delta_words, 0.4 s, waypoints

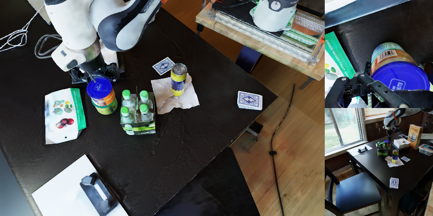R -219 620 422, 0 100 0, 100 0 -3, 80. Camera 731, 0 89 46, 100 0 0

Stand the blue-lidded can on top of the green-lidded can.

R left 2 near 1 tipaway 0 close 40
